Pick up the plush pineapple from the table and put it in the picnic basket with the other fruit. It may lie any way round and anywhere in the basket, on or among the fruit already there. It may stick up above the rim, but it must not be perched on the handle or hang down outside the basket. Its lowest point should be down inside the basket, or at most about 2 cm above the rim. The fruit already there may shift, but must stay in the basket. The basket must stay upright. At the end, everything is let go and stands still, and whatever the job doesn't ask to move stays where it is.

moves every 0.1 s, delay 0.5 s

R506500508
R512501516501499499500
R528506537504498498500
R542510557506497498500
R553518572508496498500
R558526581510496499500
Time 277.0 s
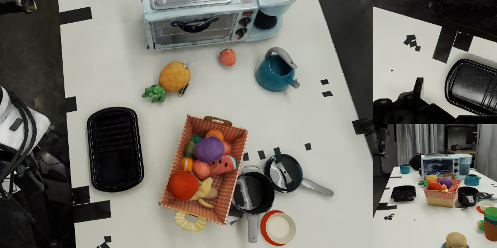C574 R426655266502596470456527586087e326558228

R560536583511496500500
R561541583512496500500
R561546581512495500500
R560549579512494499500
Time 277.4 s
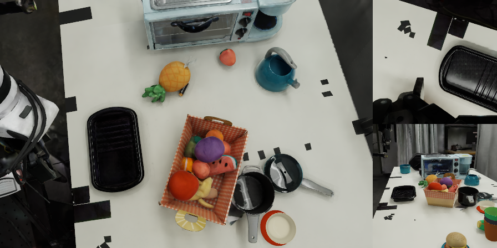C574 R433656275507596475454526585087e332556230

R559553576511494498500
R558556575511494498500
R556560572511494498500
R556563571511494499500
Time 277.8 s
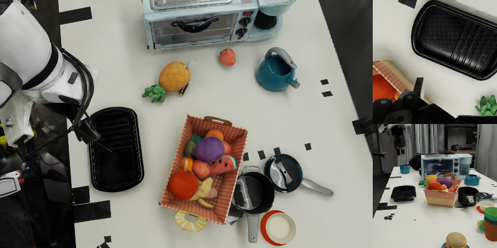C574 R446664294510598485449518584087e350554238

R550561562509495499500
R546558554508496499500
R537544540505498499500
R530532529503499499500
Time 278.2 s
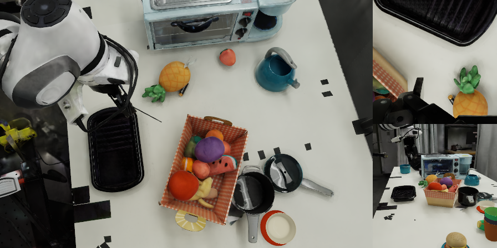C574 R462681317513599499443508582087e376560248

R522516518
R516504512
R512498508
R509496505
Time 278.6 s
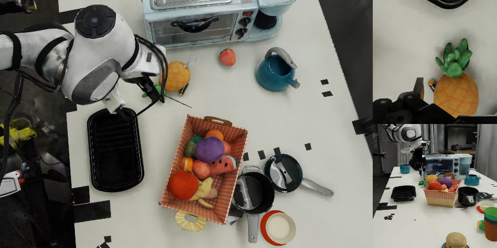C574 R473699333513599509438500579087e395571256

R508497503
R506499502
R504500501
R502501500
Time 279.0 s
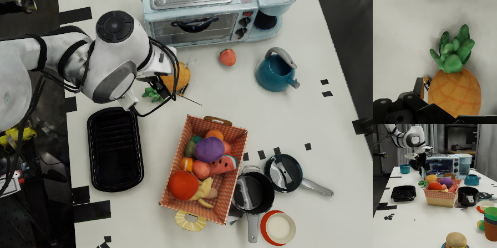C574 R478705338512599512438498578087e402578260

hold
hold
hold
hold
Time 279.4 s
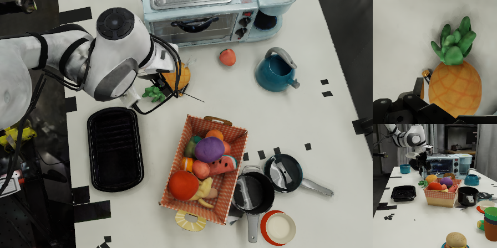C574 R480704339514598512437499578087e402578260

hold
R495508497
R492516494
R490532492
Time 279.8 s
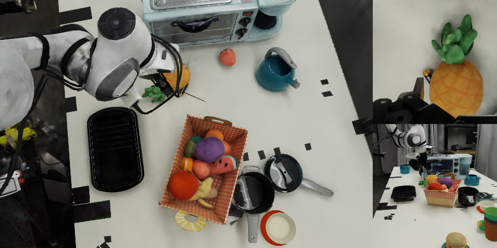C574 R480705339514598512438500578087e403579260

R489545492
R492549495
R495549498
R498538501
R501528503
R503515505
R504506505
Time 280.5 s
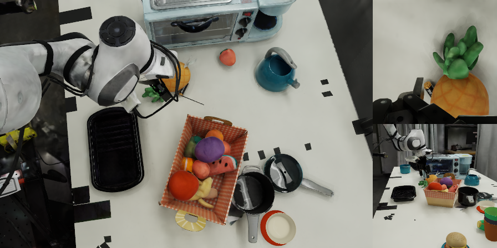C574 R478713338513599510438500578087e404581262

R504501504501499498460
R503500503501499498460
R502500503501500499460
R501500502502500499460
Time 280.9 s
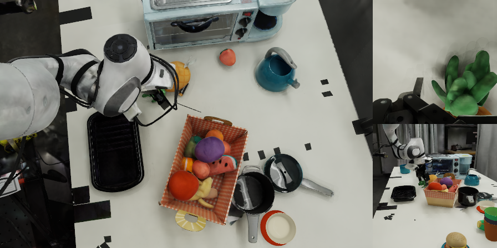C574 R477725336512599510438500578087e408587265

R501500502502500500460
R501501501502500500460
R500501501501500500460
R500501501501500500460
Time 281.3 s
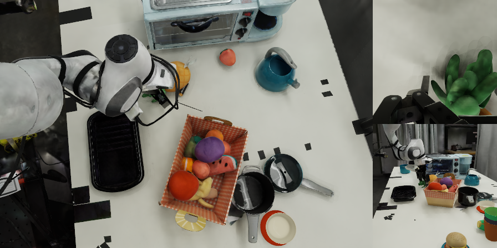C574 R477726337513599510437501578070e409588266

R500501500501500500460
hold
hold
hold
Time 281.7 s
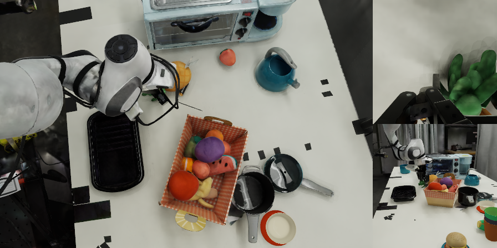C574 R478726338514599510437501578054e409588266

R499491499
R499482499
R501458496
R503434492
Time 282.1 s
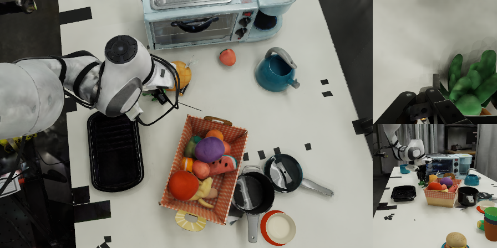C574 R478726338514598511437500578054e409589266

R507415482498507502490
R508405471496514504490
R510409459494526508490
R512417453494536510490
R517432450495546513490
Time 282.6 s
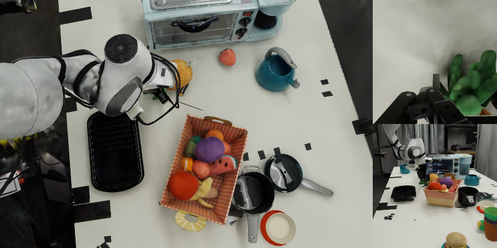C574 R479723339515598512438499578054e408587264

R523445448496552514490
R527459448498556515490
R529468449500558515490
R530477451503559516490
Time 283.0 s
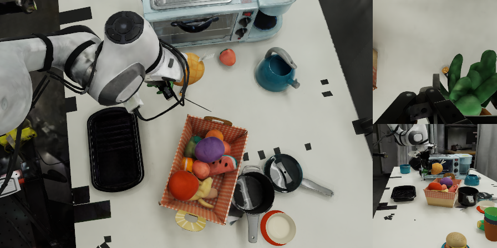C574 R485702334515598510448499586054e402577259

R531484453505560516490
R532491456507560515490
R533495457509561514490
R532499460511561513490
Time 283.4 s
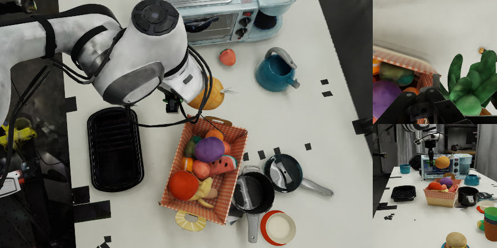C574 R494682316504600501503499600054e398573254

R531500461512561512490
R529503464514561510490
R529505466515561507490
R524508474514555504490
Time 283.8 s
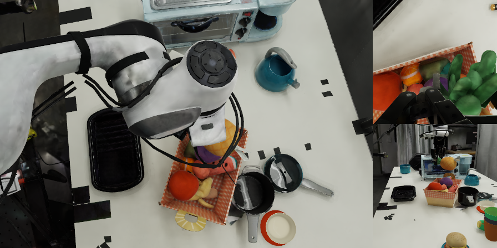C574 R505678299494600507560498580054e403575250

R515511479512548503490
R505510490509535503490
R498507498507524502490
R494501503504514502490
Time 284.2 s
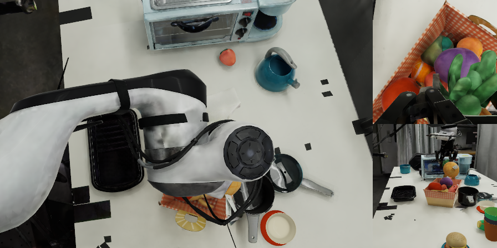C574 R515679284495597524596498528054e407577245

R492496505503507502490
R491493506502504502490
R491492507502502501490
R491492507
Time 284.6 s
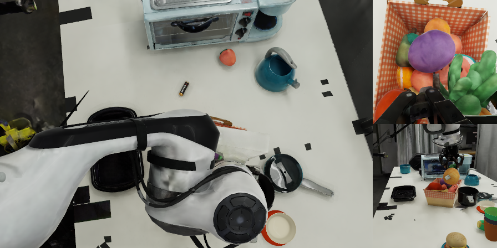C574 R523684276507594534598498483054e408578242

R491492507
R491492506
R492493504
R494496502
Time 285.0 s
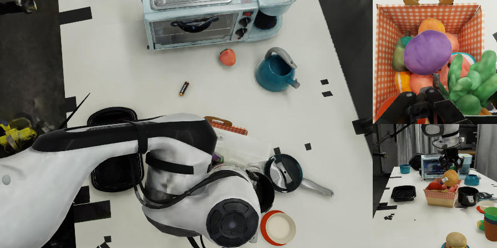C574 R524686276510593534597499475054e408578242

R497499501
R499501500
R501502499
R501502500
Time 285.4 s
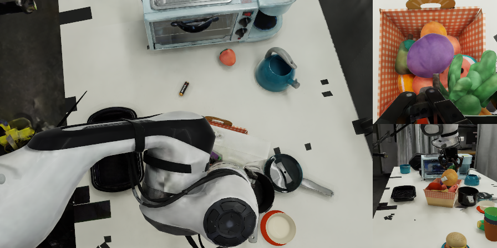C574 R523684277510593535596500474054e407577242

R502501500
R502501500
R502501500
R502501500
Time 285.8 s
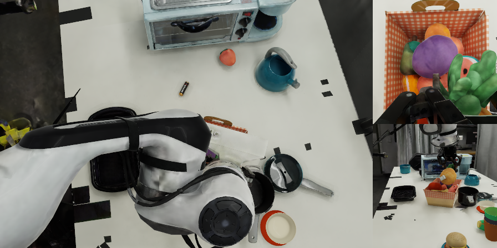C574 R521683277510593536596500474054e406576242

R502501500
R502501500
R502501500
R503511500
R503521499
R504529499
R505534499
R506531500
R506526501
R506516501501498498533
R506508501501498498533
R506504501501498498533
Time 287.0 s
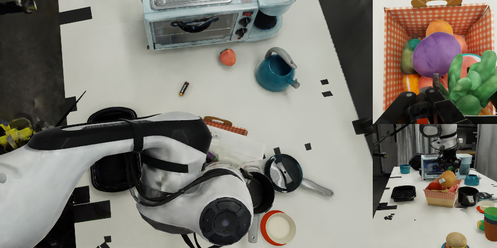C574 R520688277508593536596502473054e407577242

R506502501501498498527
R506496500501498497518
R506491499501498497508
R505476497501498498500
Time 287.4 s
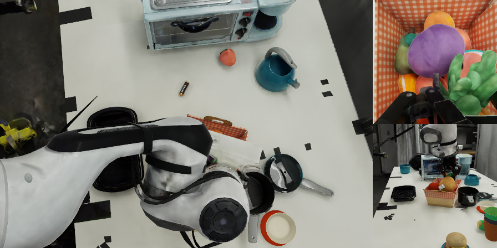C574 R520696277508593535596502472054e410580243

R503462494
R500444491
R496432488
R494439487
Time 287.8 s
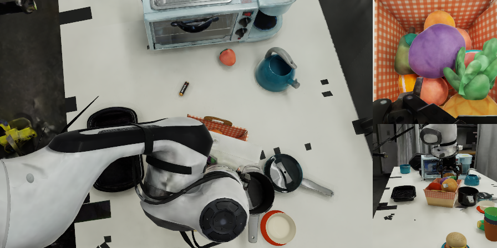C574 R521696277508593535596502472087e410580243

R493452488
R493473491
R494490493
R495499494
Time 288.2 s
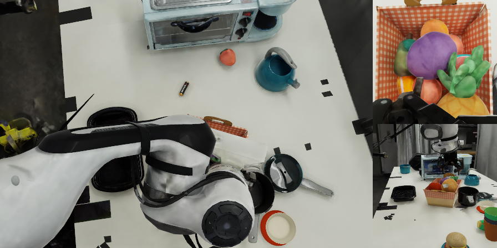C574 R523687277510592537596501473087e408578242

R496502494
R497501495
R498500496
R499500498
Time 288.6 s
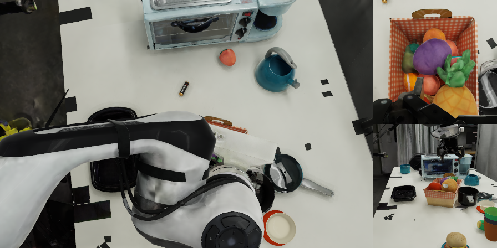C574 R522672275510592538596500473087e403573240

hold
hold
hold
hold
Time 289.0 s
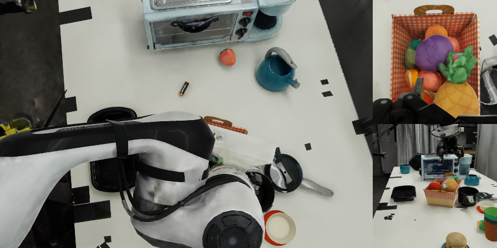C574 R521672274509593537597501474087e403573240

hold
hold
hold
hold
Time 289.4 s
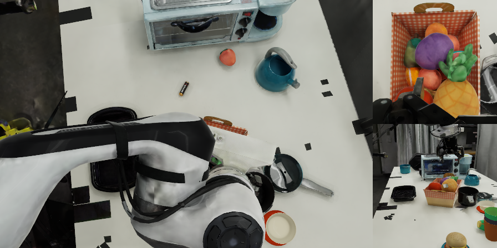C574 R521673273509593536596501474087e403573240

hold
hold
hold
hold
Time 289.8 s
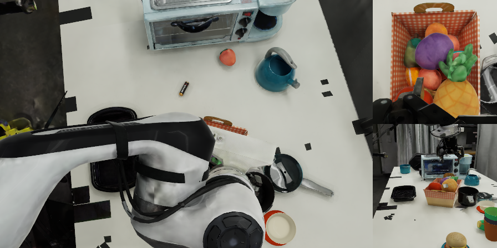C574 R521673273509593536596501474087e403573240

hold
hold
